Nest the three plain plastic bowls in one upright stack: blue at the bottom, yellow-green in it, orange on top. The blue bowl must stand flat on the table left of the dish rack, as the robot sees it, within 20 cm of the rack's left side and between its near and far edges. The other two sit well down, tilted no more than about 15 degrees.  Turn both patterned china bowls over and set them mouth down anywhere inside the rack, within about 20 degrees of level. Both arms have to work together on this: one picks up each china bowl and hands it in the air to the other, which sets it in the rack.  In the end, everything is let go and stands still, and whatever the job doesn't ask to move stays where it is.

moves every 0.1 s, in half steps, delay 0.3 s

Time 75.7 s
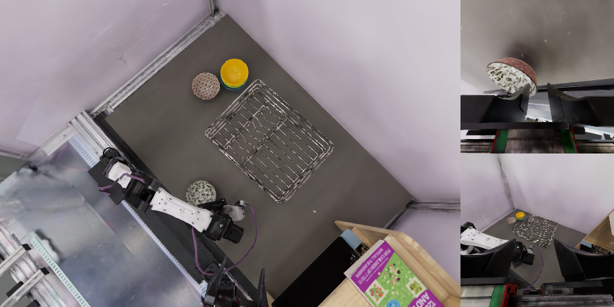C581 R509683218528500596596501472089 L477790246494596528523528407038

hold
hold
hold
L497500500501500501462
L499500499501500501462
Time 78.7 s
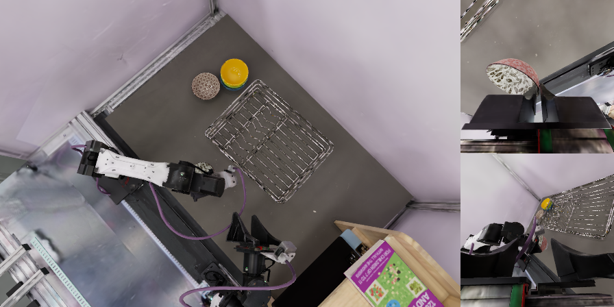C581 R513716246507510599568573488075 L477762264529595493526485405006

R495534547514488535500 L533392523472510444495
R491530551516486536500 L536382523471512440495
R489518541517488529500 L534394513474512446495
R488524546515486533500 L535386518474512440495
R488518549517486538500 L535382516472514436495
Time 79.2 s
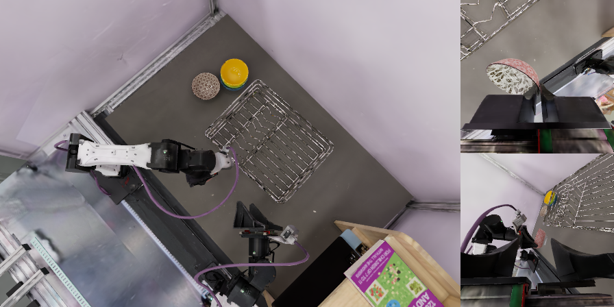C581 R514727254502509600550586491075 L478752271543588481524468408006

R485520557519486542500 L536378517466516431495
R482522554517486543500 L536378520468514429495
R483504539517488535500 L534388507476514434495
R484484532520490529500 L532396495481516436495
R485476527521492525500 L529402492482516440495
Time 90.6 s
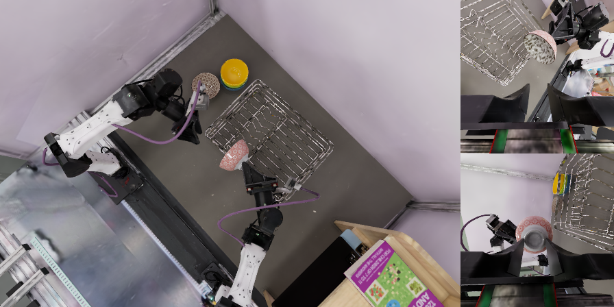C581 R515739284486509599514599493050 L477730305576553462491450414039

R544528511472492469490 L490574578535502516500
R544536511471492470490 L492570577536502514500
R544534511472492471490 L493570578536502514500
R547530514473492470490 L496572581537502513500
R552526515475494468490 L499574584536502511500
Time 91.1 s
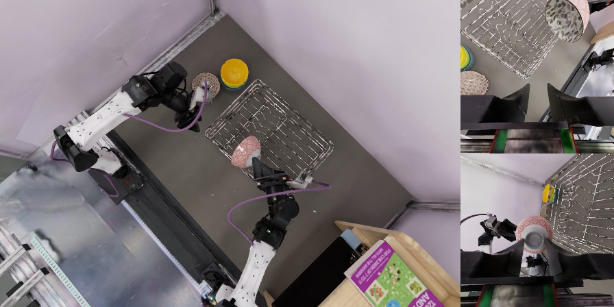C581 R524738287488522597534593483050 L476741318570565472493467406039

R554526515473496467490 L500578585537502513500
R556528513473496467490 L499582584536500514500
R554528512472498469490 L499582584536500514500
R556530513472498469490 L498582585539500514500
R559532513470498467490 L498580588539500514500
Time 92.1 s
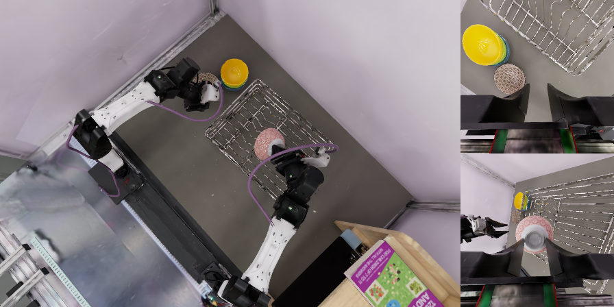C581 R543743297499548588565567464050 L478763343559581497491503400039

R547534508468496464490 L495534553532498510500
R552532518467496459490 L494524538526498508500
R550534519467496459490 L492524526516498506500
R536536506469496469490 L492520514509498505500
R531534499471496473490 L495518509504498504500
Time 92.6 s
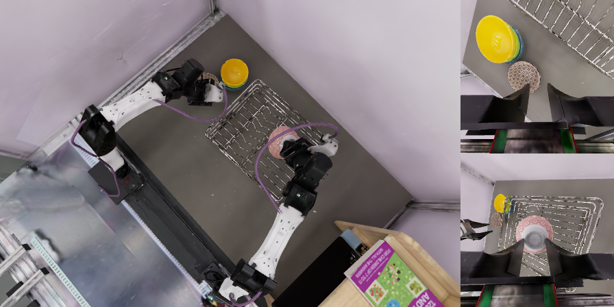C581 R555746302512560579578544455050 L478771354554583515490524403039

R527530495472496474490 L493516505
R525522496476496475490 L493516505
R521520498479496478490 L493514502
R513518495482496484490 L494512500
R511518497484498485490 L497506500
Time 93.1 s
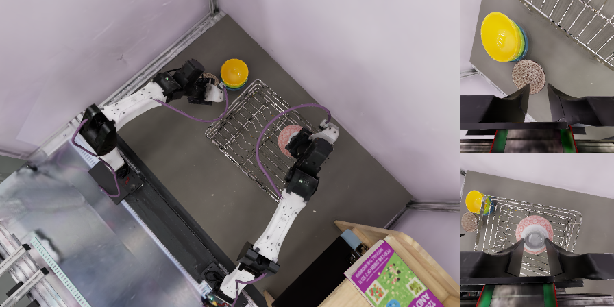C581 R562750305522567571584523452050 L478772357552583519489528405039

R511518497485498484490
R514516499485498484490
R514516499485498484490
R511512500488498486490
R507512495491498492490
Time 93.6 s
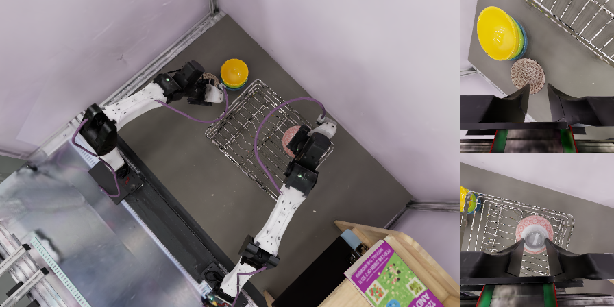C581 R566753306529569566587509451050 L477774357551584520490529405039

R501508493493498496490
R500506494494498497490
R500506494494498497490
R500506494494498497490
R498506496
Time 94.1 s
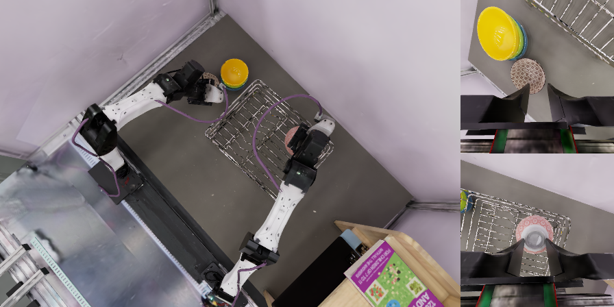C581 R567754307533570564587503452050 L477774357551584520490529405039

R499504499
hold
hold
hold
hold
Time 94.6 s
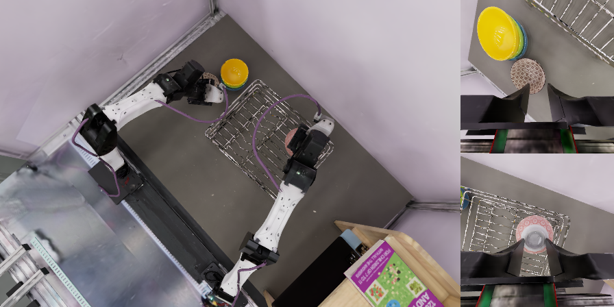C581 R567755306533571562588501452050 L477774357551584520490529405039

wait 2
R503524500499500501490 L501522499
R504548501497502503490 L503546497
R506576500493502505490 L503568497
R507582498493502505490 L503574497
R509550503 L510552501
R512536505 L514528505505500494500
R513532507504502498490 L517512508507500493500
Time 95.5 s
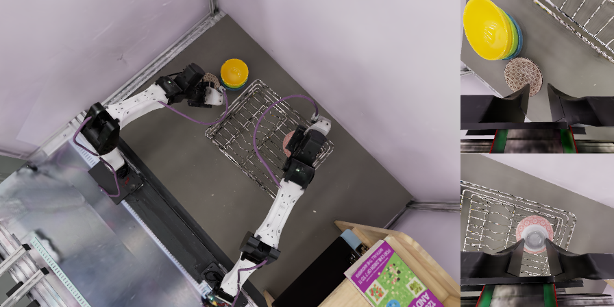C581 R567763305531575559588501452050 L476781356550585518489527404039

R511532502 L514510505505500494500
R513522501 L510514504
R513522501503502500490 L507516501
R511520497 L506512500
R511518497 L504506498
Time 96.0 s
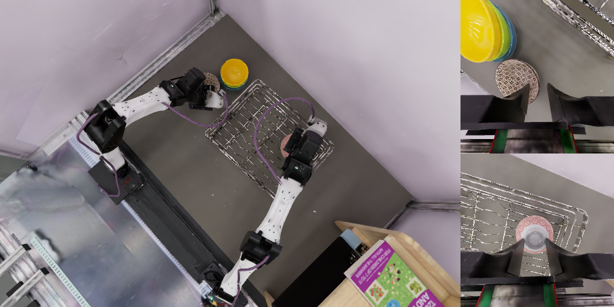C581 R567772306530576557588501452050 L476787356550584519489528405039

R511524497 L504502498
R508532494 L504502498
R510532493
R508524494
R510514495
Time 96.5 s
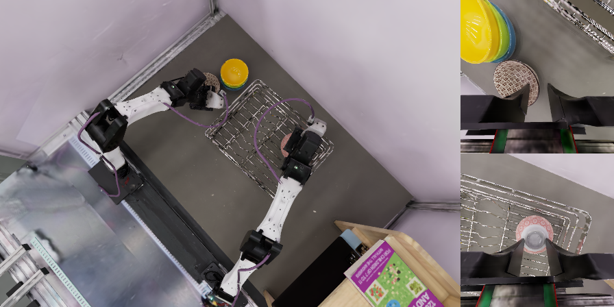C581 R567775307531575558588501452050 L477789356551584519489528405039

R510510495
R508510494
R508512491
R508512491
R505510491
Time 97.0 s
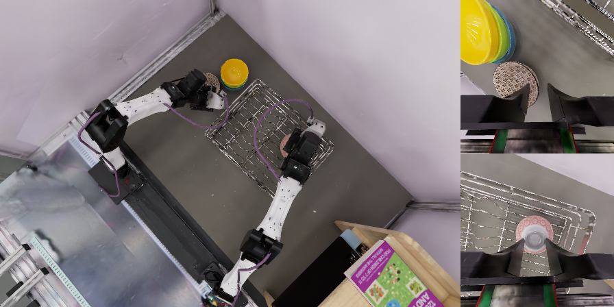C581 R567777307531575558588501452050 L477789356551584520489529405039

R504500496
R503496497
R500496494
R498498493
R497498494
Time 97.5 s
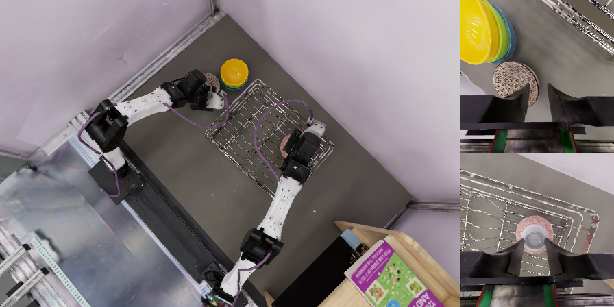C581 R567779307531575558588500452050 L477789356551584520490529405039

R497498494
R497498494
R498498493
R497498494
R497498494
R497498494
R498498496
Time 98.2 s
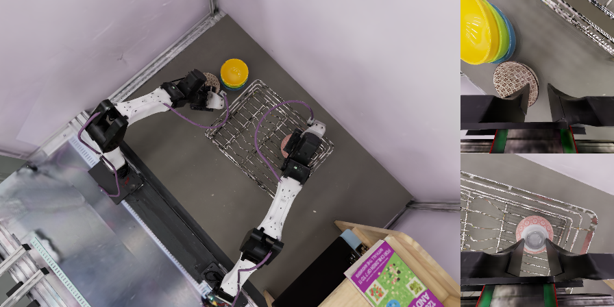C581 R568779307531575558588500452050 L477789356551584520490529405039

R498498496
R497498497
R497498497
hold
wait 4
R499498501500500500519 L500500500500500500461
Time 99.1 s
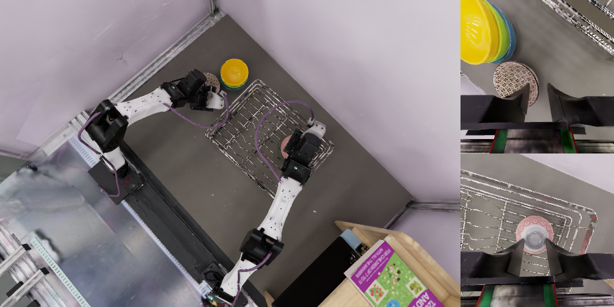C581 R568779306531576557588500452050 L477789356551584520490529405039

R499498501500500500519 L500500500500500500461
R499498501500500500518 L500500500500500500476
R503494506
R503492508
R503492508
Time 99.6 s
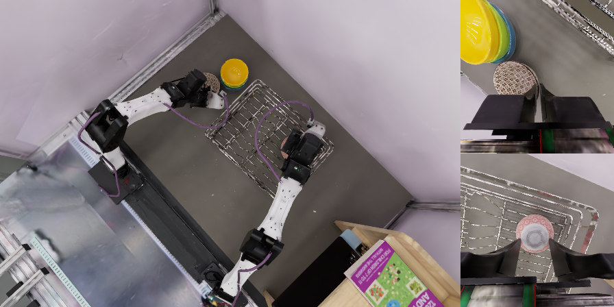C581 R567779305531577556588500452067 L477789356551584520490529405005

R503492508
R505466507
R504440504
R496426499507502507507 L493472499
R483436489508502515507 L484446496
R465474473507502531505 L485420481490498490496
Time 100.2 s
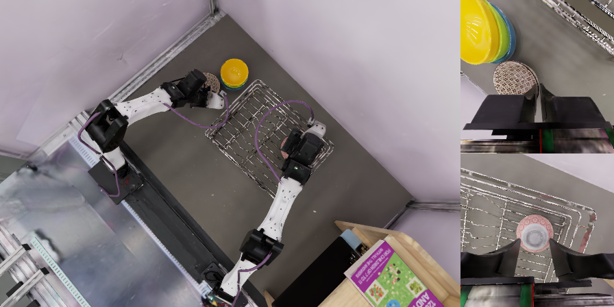C581 R568776306531576558588500452068 L477789356551584520490529405005

R453486465511500541500 L487396464479498481496
R458490472513500533500 L500396467481498477496
R454488473517500535500 L514380470482496467496
R453486486523500535500 L523372467482494461496
R456494489521498533500 L526378469484496461496
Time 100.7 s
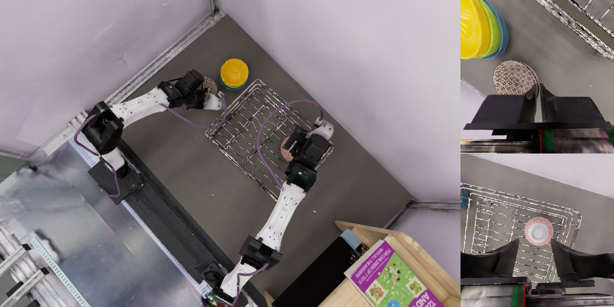C581 R566764305528573563586510451074 L474787352549586514489522403005

R453490489523498535500 L527372462481496458496
R453486489525498534500 L528372455480496457496
R456488486524498533500 L527380457480496460496
R451484485525498532500 L528376449479496458496
R450480486527498533500 L526378442477496457496
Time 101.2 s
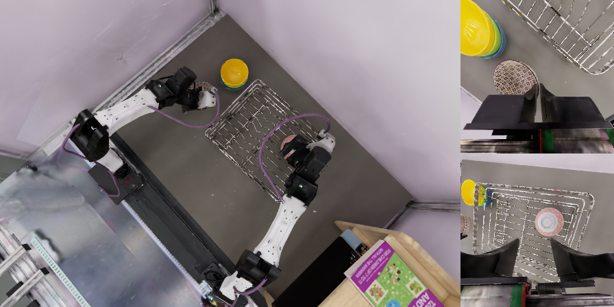C581 R559759299514570570581533451074 L474775343559581502496506400005

R448484485525498532500 L526384440477496460496
R448484485525498534500 L524386433476498458496
R448484482527498533500 L527390427473498459496
R450488484524498533500 L527396427474500460496
R447486481525498534500 L530392427476500456496
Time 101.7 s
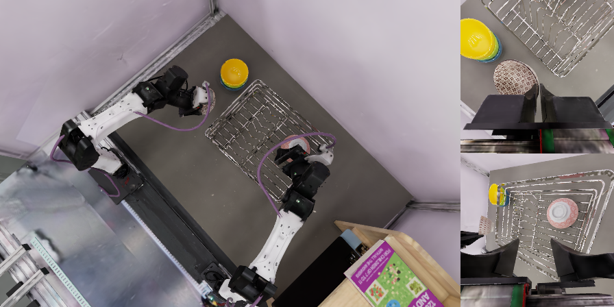C581 R551754293504562578572553454074 L475761334571570495503490401005

R446482482525498534500 L534386428477500454496
R447486484524496533500 L531388434480500454496
R444486481525496534500 L534386431480500451496
R444486481527498536500 L536386429478498450496
R447492481524498533500 L533392435480498451496
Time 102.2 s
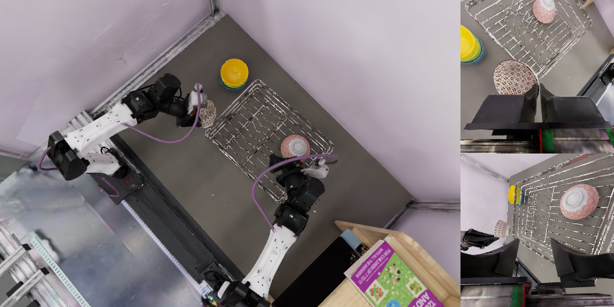C581 R542750288496551586559571461074 L476752320579559487506471405005

R446488482525498534500 L534388434478498450496
R444482481528498534500 L536382432475498447496
R450490484524496530500 L532390445481498450496
R446488482525496534500 L532388439478496447496
R441484484528498537500 L533386438477492443496
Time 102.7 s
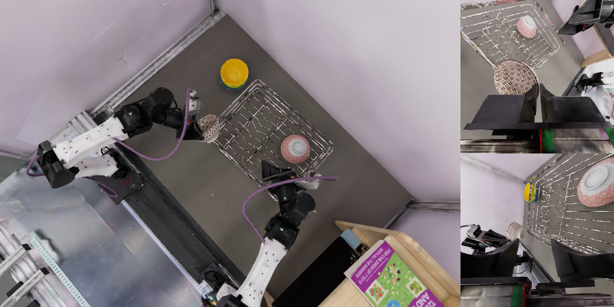C581 R533746283490537592543585471074 L479744307588544481505454412005

R450494486524498530500 L528396455484492450496
R443492488525496532500 L529394456481490447496
R445486495527496530500 L530392468482486445496
R447494492522496529500 L527398473484486447496
R449496493521496528500 L522400474487490450496
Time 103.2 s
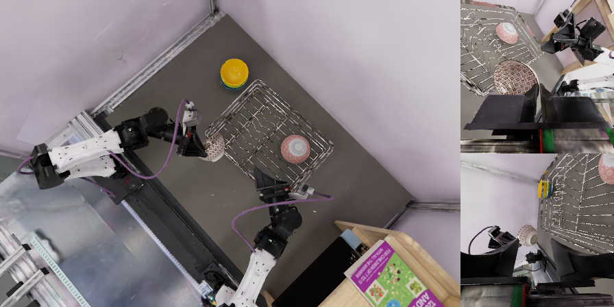C581 R525743278487521597525595482074 L482739292593528476499437423005

R456494495521498525500 L518396487490488449496
R460498496519500523500 L515398492494488451496
R467502497516502521500 L512402492495490452496
R479504499513502515500 L508404497500492456496
R483506501512504514500 L507404504503492459496
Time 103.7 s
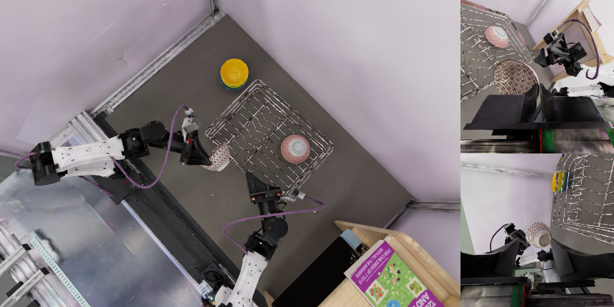C581 R516740277483506598508600495074 L486738285596516478496427431005

R483512501509504514500 L505408507504494463496
R480520501508504515500 L502414507506494464496
R480524501506504517500 L500418506506496467496
R486526503503504514500 L500420506507496469496
R493530505500504508500 L500424503507498469496
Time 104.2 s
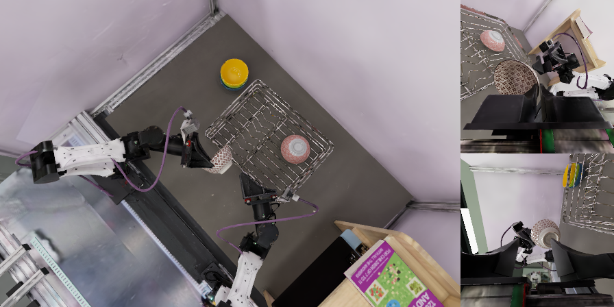C581 R512736276483496599500600504074 L487736284598509480494425434005

R500536506496504507500 L500432503507498471496
R502542507493504505500 L501444501506500479496
R502546507490502505500 L501460501504500484496
R500548506490502505500 L503474500503500491496
R500544506490502505500 L503482500503500494496
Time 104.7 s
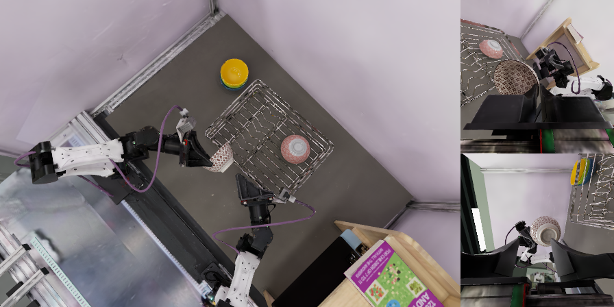C581 R509733276484489598495599510074 L487730284598501482488427433005

R499528504 L503488500
R499506501 L501494501
R500496500
R500496500 L501504501
L501506501
